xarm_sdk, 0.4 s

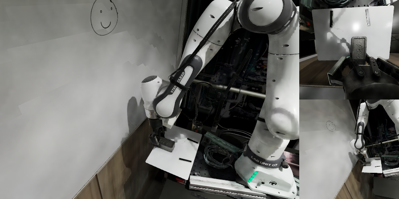R 419 42 72, -20 1 -98, 1 100 0, 51. Camera 192 615 717, 38 -75 -54, -89 -45 0
arm.set_servo_cartesian([418.7, 41.6, 72.1, 179.8, -11.5, 179.6])
arm.set_gripper_position(484)

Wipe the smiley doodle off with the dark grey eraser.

arm.set_servo_cartesian([421.6, 41.7, 145.0, 179.9, -11.6, 179.6])
arm.set_gripper_position(106)
